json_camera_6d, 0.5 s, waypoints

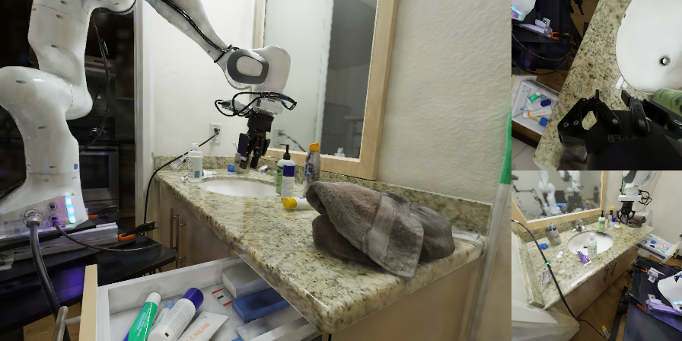R -23 -15 784, -27 94 19, 53 -1 85, 55. Camera 208, 6 -99 -14
{"arm": {"position": [-0.023, -0.015, 0.784], "rotation": [-0.802, -0.332, 0.497, 0.531, -0.014, 0.847], "gripper": 0.055}}

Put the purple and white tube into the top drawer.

{"arm": {"position": [-0.079, -0.032, 1.007], "rotation": [-0.910, -0.413, -0.039, -0.006, -0.081, 0.997], "gripper": 0.055}}
